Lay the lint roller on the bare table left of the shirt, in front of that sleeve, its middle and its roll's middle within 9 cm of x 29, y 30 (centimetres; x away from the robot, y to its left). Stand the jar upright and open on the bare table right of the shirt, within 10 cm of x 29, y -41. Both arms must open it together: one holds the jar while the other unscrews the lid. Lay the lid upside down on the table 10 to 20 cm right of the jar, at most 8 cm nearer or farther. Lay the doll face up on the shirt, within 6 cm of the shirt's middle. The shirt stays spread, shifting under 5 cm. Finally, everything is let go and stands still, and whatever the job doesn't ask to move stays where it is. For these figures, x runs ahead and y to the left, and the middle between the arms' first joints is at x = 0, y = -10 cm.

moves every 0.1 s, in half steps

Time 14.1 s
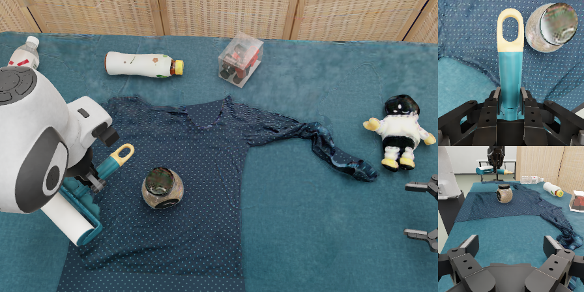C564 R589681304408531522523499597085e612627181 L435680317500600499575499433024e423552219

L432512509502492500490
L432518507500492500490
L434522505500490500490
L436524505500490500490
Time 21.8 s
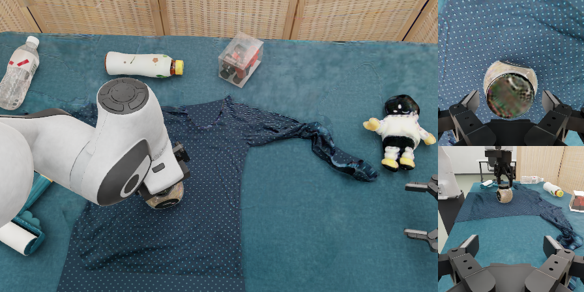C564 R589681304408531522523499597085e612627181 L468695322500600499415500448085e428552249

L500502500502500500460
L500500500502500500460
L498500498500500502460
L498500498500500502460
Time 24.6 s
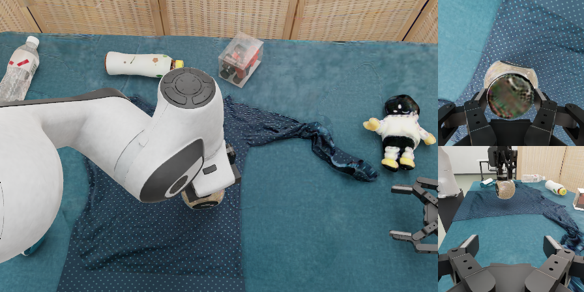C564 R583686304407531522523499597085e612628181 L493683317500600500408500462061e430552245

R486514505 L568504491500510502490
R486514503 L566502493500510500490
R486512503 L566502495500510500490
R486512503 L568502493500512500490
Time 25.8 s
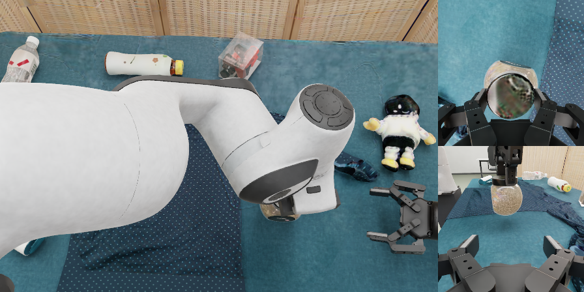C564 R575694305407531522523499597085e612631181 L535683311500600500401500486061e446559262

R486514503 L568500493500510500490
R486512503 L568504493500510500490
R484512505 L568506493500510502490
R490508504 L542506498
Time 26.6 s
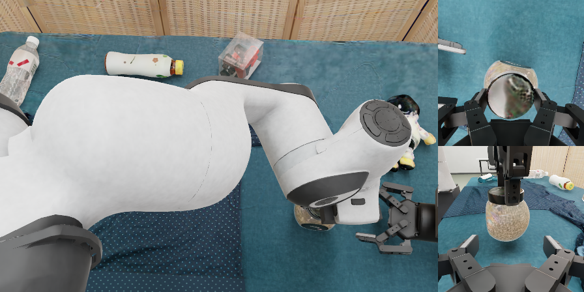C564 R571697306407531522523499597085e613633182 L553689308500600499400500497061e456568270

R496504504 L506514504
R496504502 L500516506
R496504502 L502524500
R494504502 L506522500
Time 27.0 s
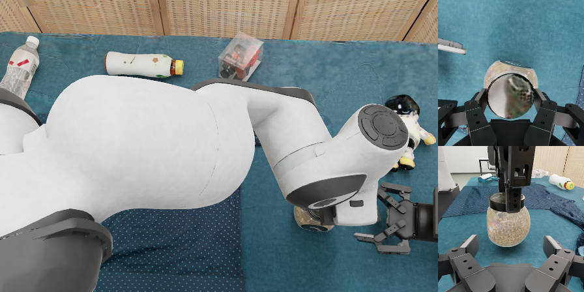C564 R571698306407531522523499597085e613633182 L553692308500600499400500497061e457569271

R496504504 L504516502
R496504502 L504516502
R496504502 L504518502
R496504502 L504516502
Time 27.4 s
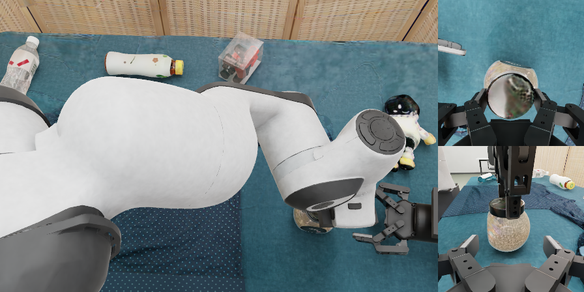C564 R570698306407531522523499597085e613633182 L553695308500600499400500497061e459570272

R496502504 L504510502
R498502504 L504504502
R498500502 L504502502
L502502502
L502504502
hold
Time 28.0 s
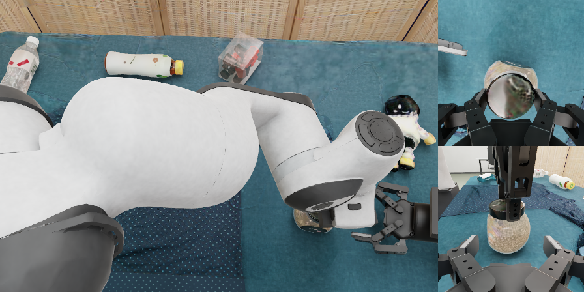C564 R570699306408531522523499597085e613633182 L553696308500600500400500497061e459571272

hold
hold
hold
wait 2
R476508503
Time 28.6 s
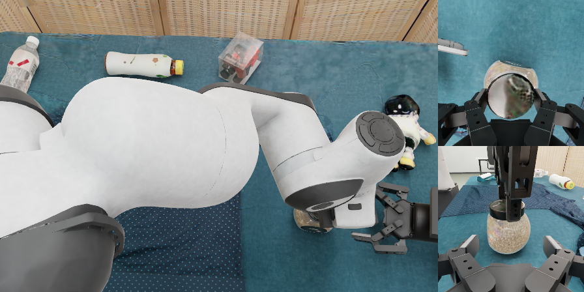C564 R569699306408531522523499597085e613634182 L554696308500600500400500497061e459571272

R452514506
R440518511
R450516510
R466514508
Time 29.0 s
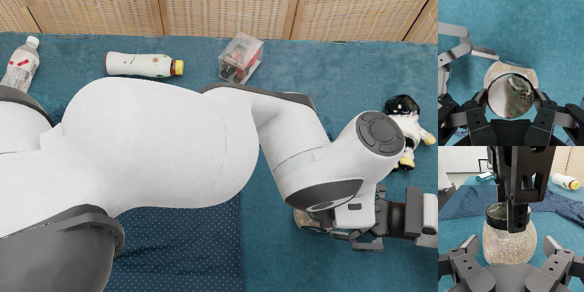C564 R559701308408531522523499597085e614636183 L554696308500600500400500497061e459571272

R472512505
R476510507
R474510507e509494516
R474510507e511492518
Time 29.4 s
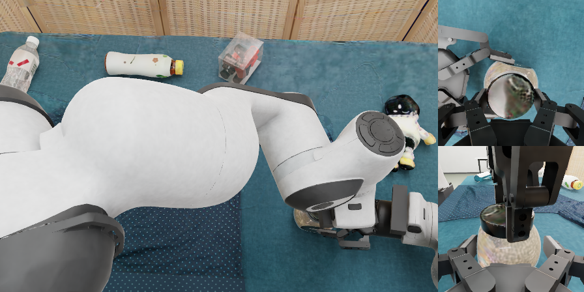C564 R553703309408531522523499597085e614637185 L554696308500600500400500497061e459571272

R474512505
R486506503500500500460
R496504498500500500460
R504502498500500500460
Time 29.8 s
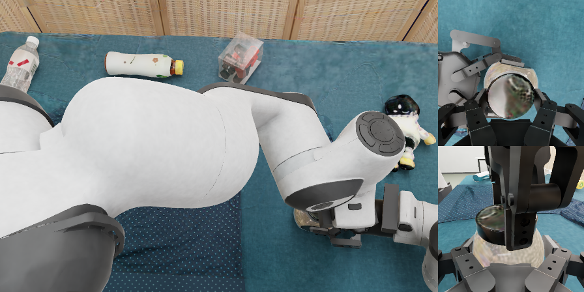C564 R550704310408531522523499597080e615636187 L554696308500600500400500497061e459571272

R502502498500500500460
R502502498500500500460 L500502500500488500490
R502502498500500500460 L500502500500476500490
L500502498500462500490
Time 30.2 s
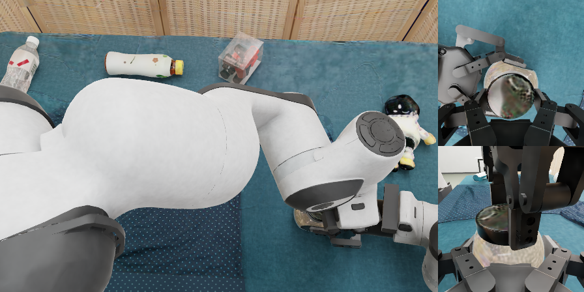C564 R550704310408531522523499597080e615636187 L554696308500600500401500484061e459571272

L500500498500450500490
L500500498500442500490
L500500500500438500490
L500500500500436500490
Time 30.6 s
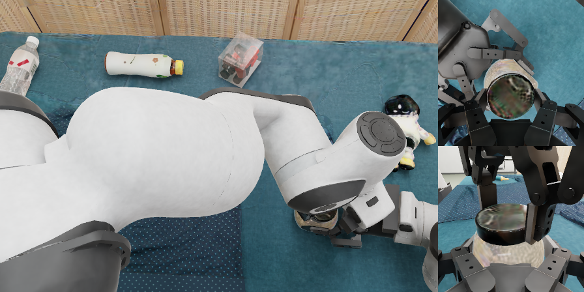C564 R551704310408531523524499597080e615636187 L554696309500600500415500448061e460571270

Re504490506 L500500500500434500490
Re504490506 L500498500500434500490
L500498500500436500490
L500498502500436500490
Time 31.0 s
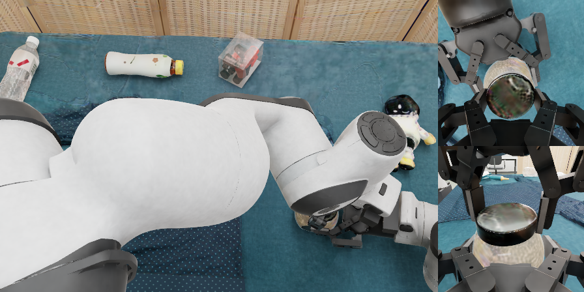C564 R551704310408531523523499597080e616635187 L554696309500600499456499410061e462570267

L500498502502436500490
L500498502502440500490
L500496502502442500490
L500490504500452498490
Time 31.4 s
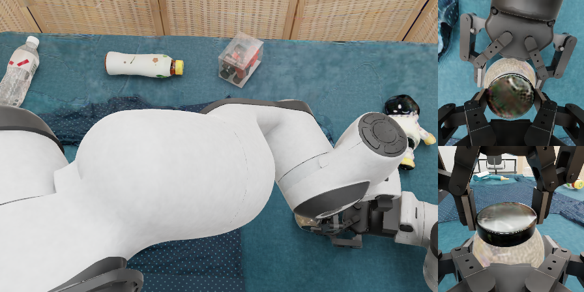C564 R551704310408531523523499597080e616635187 L553696309499600499499499400061e463570265

L500484504500462498490
L500474504500466498490
L500470504502468500490
L500476504502478500490
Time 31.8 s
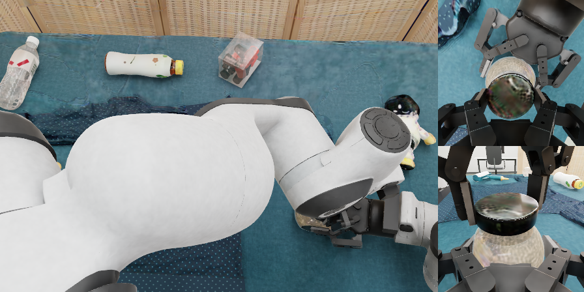C564 R551704310408531523523499597080e616635187 L554692309500600500524500403061e462568263

L500482504500486500490
L496486500498486500490
L498482496498486500490
L498478496500486500490
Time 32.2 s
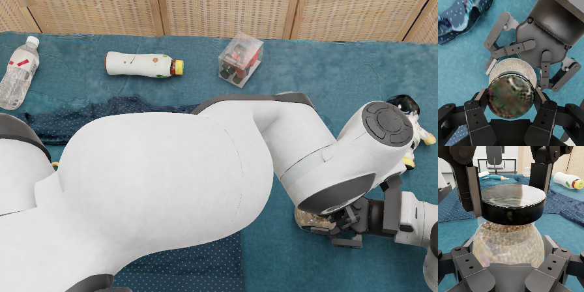C564 R551704310408531523523499597080e616635187 L554689310501600500534500406061e462568262

L496478496500486502490
L496486496500492502490
L498494496
L498498498
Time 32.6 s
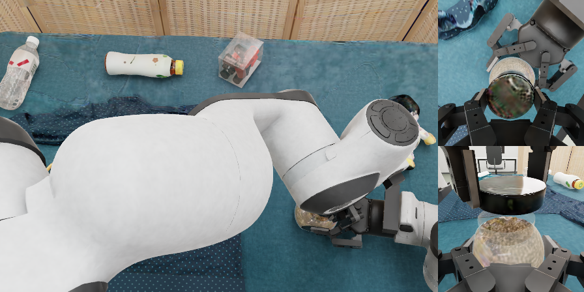C564 R551704310408531523523499597080e616635187 L554688309500600500538500408061e461567261

L498498498
L498496498
L498496498
L498496498
L496496500
L498498498
hold
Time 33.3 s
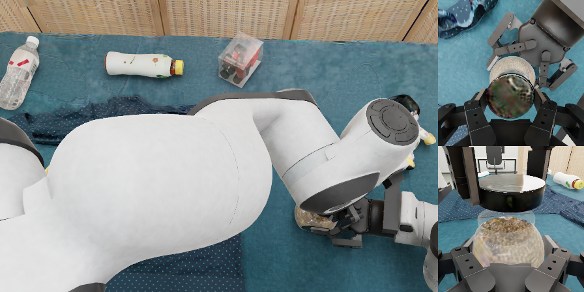C564 R551704310408531523523499597080e616635187 L553687309500600500538500408061e461567261

hold
hold
hold
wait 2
R498504498500500500514 L502494498489492488490
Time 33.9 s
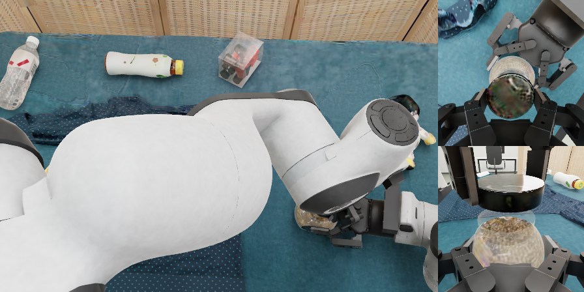C564 R551704310408531523523499597080e616635187 L554687309501600499540499408061e460566261

R498504498500500500505 L504488498481486477490
R498504498500500500505 L500486502477484471490
L500488498477484473490
R520488499 L510488492479484473490
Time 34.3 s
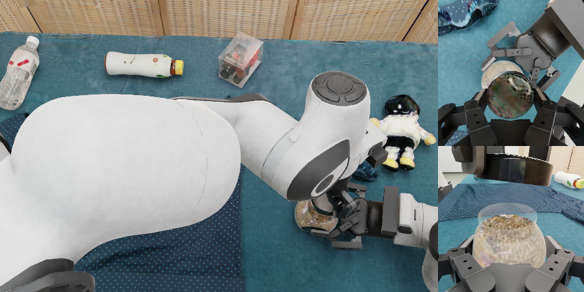C564 R551705309408531522523499597085e615635187 L554684309521597484548476416061e455564263

R538482494 L508486494479484473490
R551480488 L504486496479484473490
R547480488 L504486496479484473490
R544480490 L506486496479484473490
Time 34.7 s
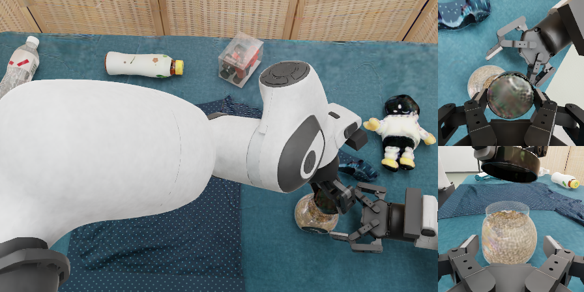C564 R561702307408531523524499597085e614633183 L555681308541587473552454428061e451563265

R544478490 L508486496479484471490
R538468490 L506486498479484471490
R528458493e489496482 L504486496479484473490
R514450495e489496482 L504484496479484473490
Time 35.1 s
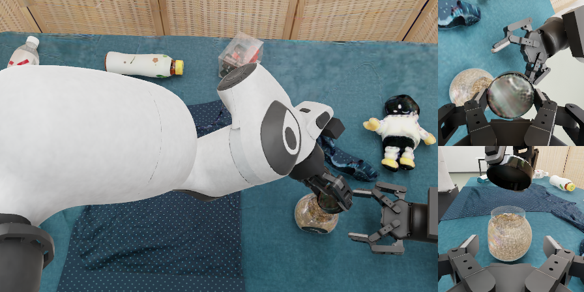C564 R568695306408532522523499597085e612630181 L556679308561572467549433444061e448562267

R506448498 L506482498479484473490
R500446498 L504484498479484473490
R500446498 L504484498479484473490
R500448496 L506486498479484473490
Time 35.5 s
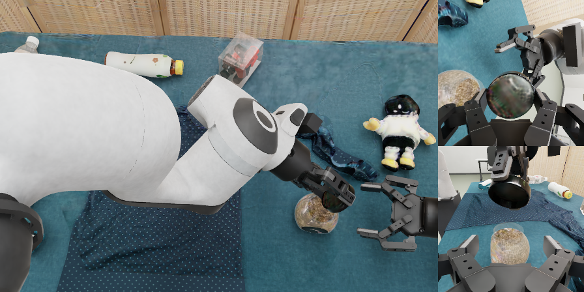C564 R568685305408531522523499597085e610628178 L557675307578553465540417462061e445562270

R500448496 L506486498479484473490
R500446496 L506486500479484473490
R500446498 L504486498479484473490
R500450498 L504488500481484475490
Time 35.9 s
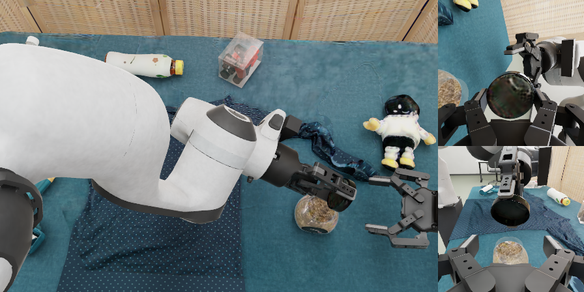C564 R569674305408531523523499597085e608625176 L558672307590531469526406480061e444564273

R500460498 L504490500483486479490
R500468498e496476498 L504490500487490483490
R500480498e498478500 L502494500494496490490
R498482498 L500496500494496492490
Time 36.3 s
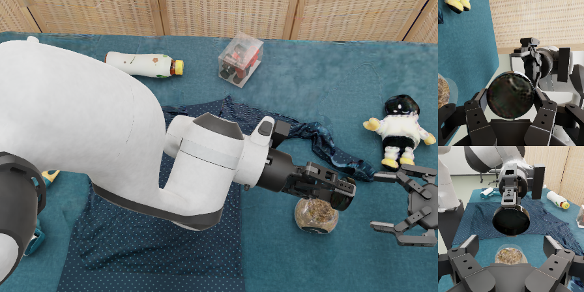C564 R569669304408531522523499597085e607621175 L558670307594519473517402489061e443565275

R498482500 L502496500492494492490
R500480498 L502496498492494492490
R500480498 L502498498494496492490
R500480498 L504494500494496490490
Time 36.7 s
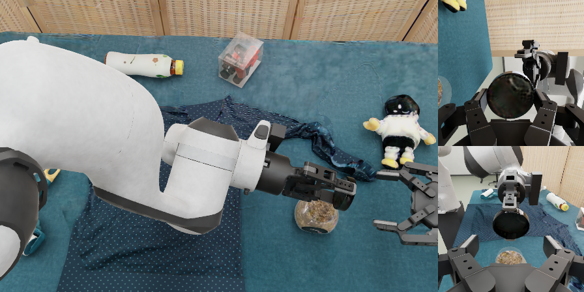C564 R569666304408531522523499597085e607621174 L558669307596513476512401495061e443565276

R498482500 L502498500494496492490
R498484500 L500498500496496494490
R500490500e500490502
R500494498e500490502
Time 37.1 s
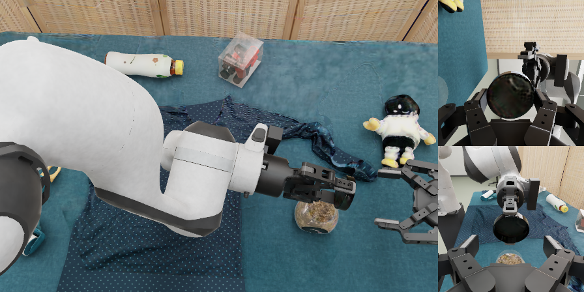C564 R569664304408531522523499597085e606620174 L558669307597509478508400497061e443566278

hold
hold
R498496500
R498496500
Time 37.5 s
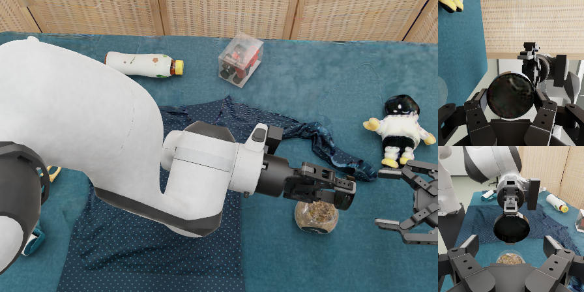C564 R569664304408531522523499597085e606619174 L558668307597509478508400498061e443566278

hold
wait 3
R482506505
R466510510
R461514512
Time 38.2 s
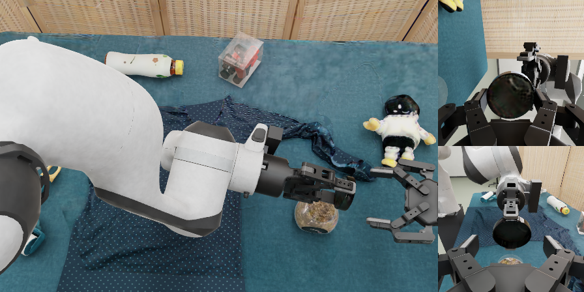C564 R564665305407530523523499597085e606619174 L558668307597509478508400498061e443566278

R480510507
R488508505
R486508503
R482510505
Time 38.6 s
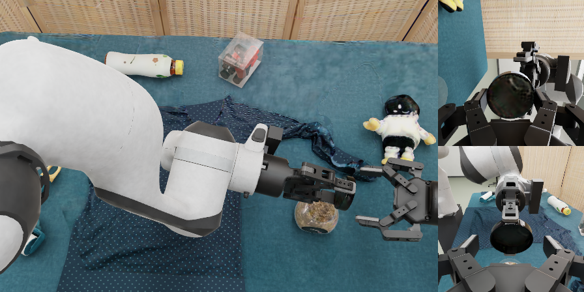C564 R561666306407530523523499597085e607619175 L558668307597509478508400498061e443566278

R484510505
R488508505
R486508505
R486508505
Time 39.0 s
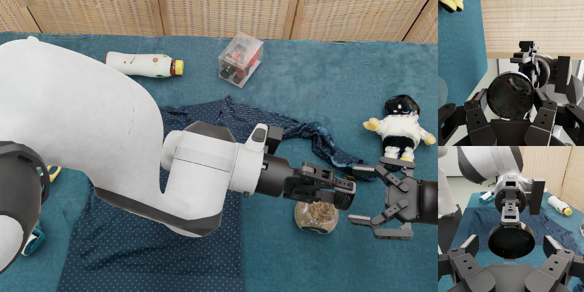C564 R558667307407530523523499597085e607620176 L558668307597509478508400498061e443566278

R492506502
R498506500498500498460
R502504500498500498460
R502504500498500498460
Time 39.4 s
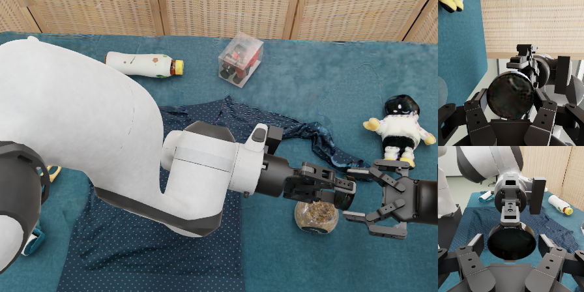C564 R557667307408531523523499597068e608619176 L558668307597509478508400498061e443566278

R500502502500500500460
R500502500500498500460
R500502500500498500460
R500502500500498500460
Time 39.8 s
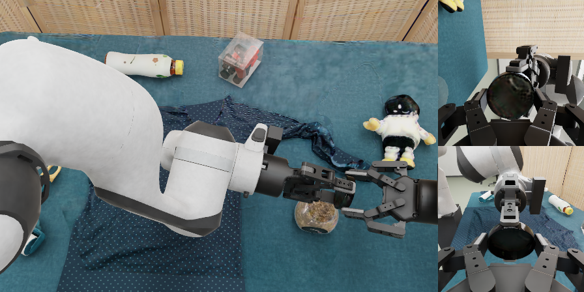C564 R557667307408531522523499597061e608619176 L558669307597509478509400498061e443566278

R500502500500500500460
L502500500500500500524
L502500500500500500524
L502500500500500500524
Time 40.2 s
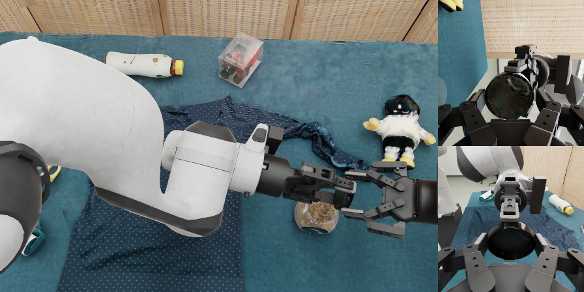C564 R557667307408531522523499597061e608619177 L559668307597509477508400498072e442566278

L498502500500500500517
R510512500491506488490 L470500507500500500508
R520524499483510475490 L443496513
R524530497478512467490 L423490514500500502500
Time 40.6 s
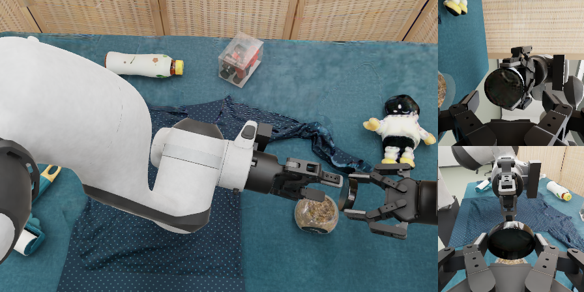C564 R560671307413543523528504596061e606613177 L551668309597509478509400498085e440564276

R520528497479514469490 L426488507500500504500
R520530499479514471490 L436488503502502508500
R520530497479512471490 L434488505502502510500
R522528499479512469490 L430486505502500510500
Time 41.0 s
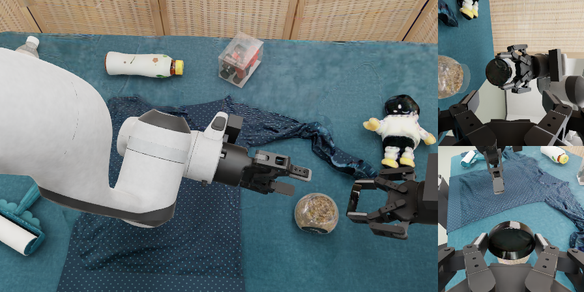C564 R565677306427565522538512592061e602598180 L537666311596515478515401496085e435559269

R524530499479514469490 L430486501502500510500
R522530497481514471490 L432488499503502512500
R522530497481512471490 L432488503503502512500
R524530497479512471490 L430486503501500512500
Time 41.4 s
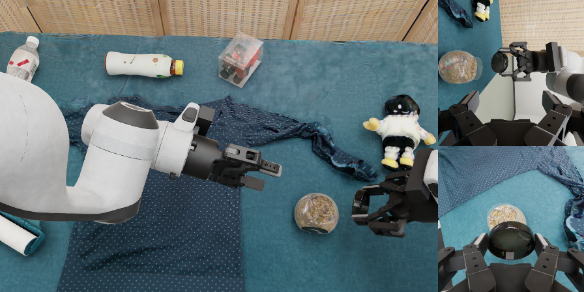C564 R570684306445581517550516585061e597584187 L523664312595524478523403494085e430555259

R524530499479512469490 L430488501501500512500
R522530501479514469490e475442555 L430486501503500512500
R522528499479514469490e473446559 L432486503503502512500
R522528499481512471490 L430488501503502512500
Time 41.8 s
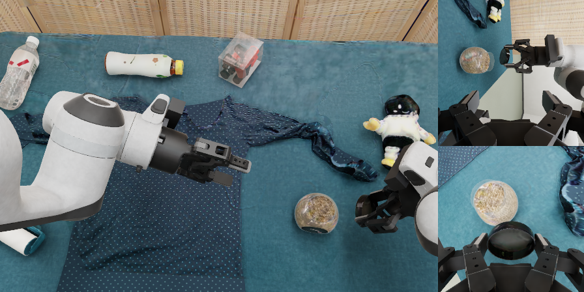C564 R575690305465593508561517577061e591572199 L509662313592533479532405492085e426552250

R526530499481512471490 L432488501503500512500
R524530499479512469490 L432488501503500512500
R524528501479512469490 L432486499503502512500
R524528501479514469490 L430486503501502512500
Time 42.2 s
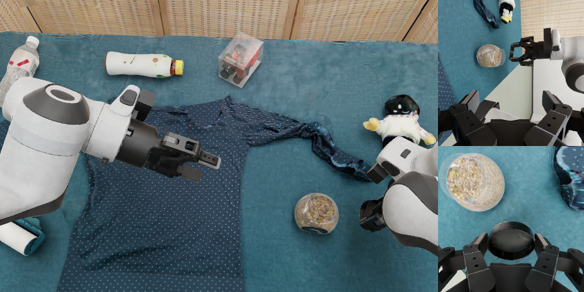C564 R581696304487599494571513569061e581561216 L495659314589541480540409490085e424551241

R524528501481514471490 L430488503501500512500
R524528499481512471490 L432488501503500512500
R524528501479512471490 L434488501503500512500
R524528501479512469490 L432488501503500512500
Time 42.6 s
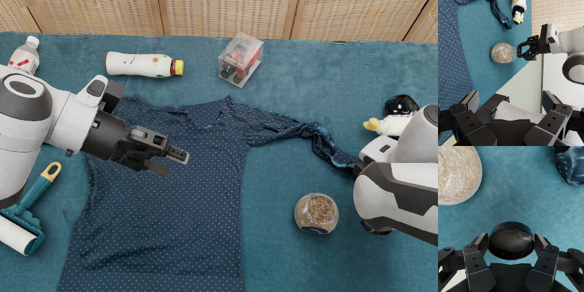C564 R586701304506598480579507561061e570556236 L480657316585549481548413488085e422551234

R524528505481514469490 L430488501503502512500
R524540499481514471490e580538544 L432488501503502512500
R530554497481512473490e610554545 L432486503501500512500
R518550503489506486490 L432486503501500512500
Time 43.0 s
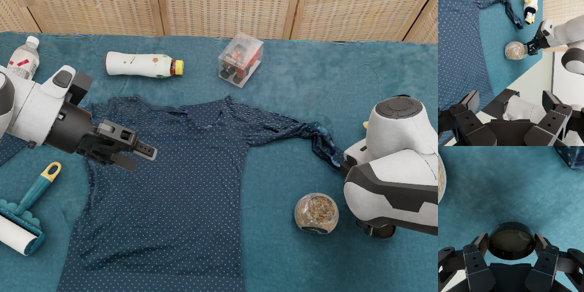C564 R589710303521592467584501554061e578561246 L466655317580557482555418487085e422551229

R508530506 L432488501503500512500
R506514502 L432488501503500512500
R496516502 L434488501503502512500
R500508504 L432486503503502512500
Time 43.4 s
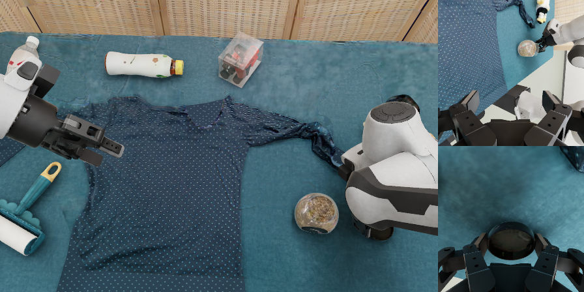C564 R590714303522592466584500554061e583565249 L452653318575564483562423485085e422551226

R502500504 L432486505501500512500
R500500502502500500524 L432488501501500512500
R500502502502500500524 L434488501503502512500
R500500502500500500524 L434486503503500512500
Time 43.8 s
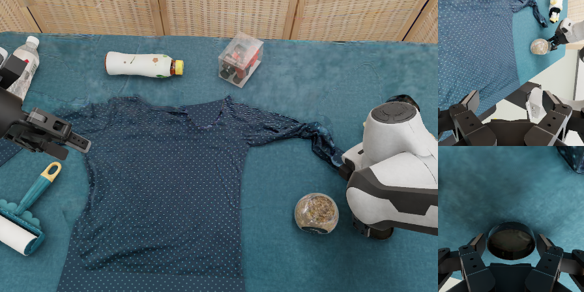C564 R590714303522592467584500554072e583565249 L438650319569571484569430484085e421551225

R500500500500500500517 L432486503502500510500
R498474502500500500509 L432488501502500510500
R500450502 L432488501503502512500
R502428498 L462494502500502508500
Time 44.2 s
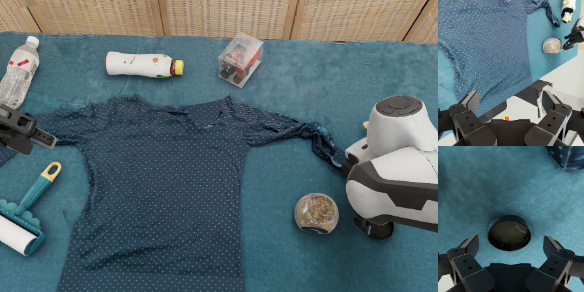C564 R590710304522592467584500554085e579562247 L425648320563576486574435482085e421551224

R498430494 L490498500
R496440496 L504504498
R498466498e441480489
R498474498e432486497
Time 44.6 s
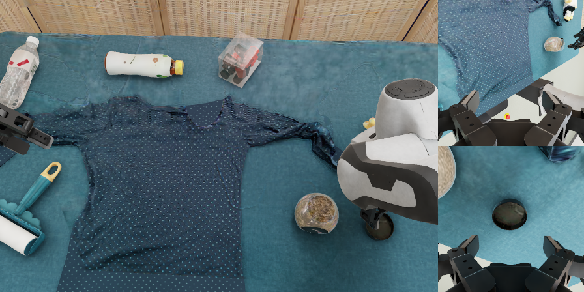C564 R590697304522592467584499554085e557554244 L424648320562577485575436482085e421551225

R498474496
R502466498
R494474500
R492486500
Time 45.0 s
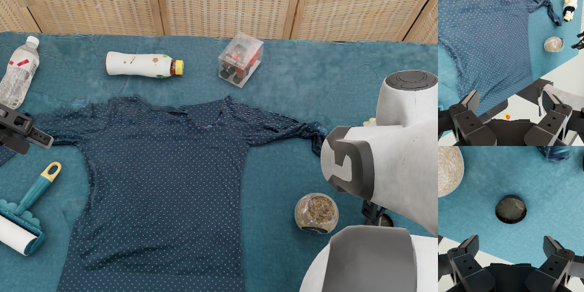C564 R589692304523591467584499554085e537553246 L424648320562577485575436482085e421551225

R506488496
R504484498
R494482500
R496484500
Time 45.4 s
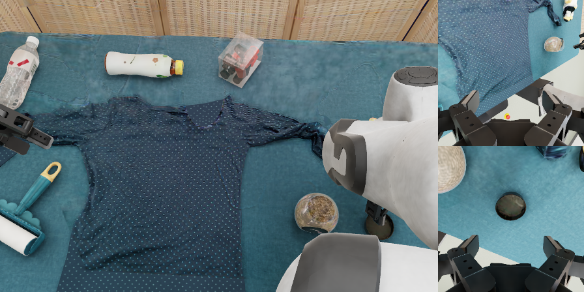C564 R590689304522592467584499554085e534554245 L424648320562577485575436482085e421551225

R500490498
R502494498
hold
hold
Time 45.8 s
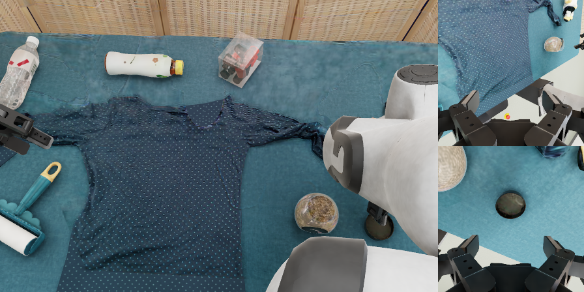C564 R590688304522592467584500554085e533554244 L424648320563577485575436482085e421551225

hold
hold
R509500526506514500500
R520502553514528501500
R529502571516532505500
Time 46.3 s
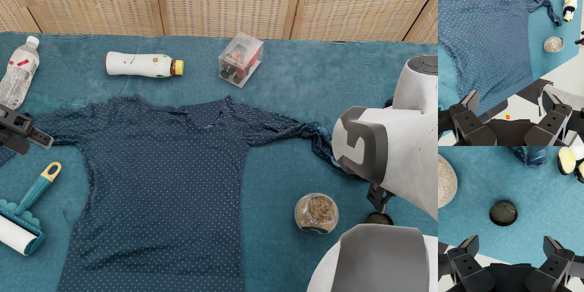C564 R592688310517594470591497542085e543554245 L424648320563577485575436482085e421551225

R531504565516532505500
R525504567516532501500
R521502565514530499500e602532497
R521496567514530497500
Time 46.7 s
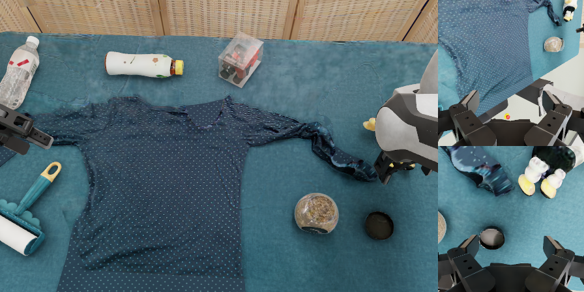C564 R597688324509597479598495519085e573558242 L424648320563577485575436482085e421551225

R527498567516532501500
R531506563516532503500
R527506567516532501500
R521502561514528499500
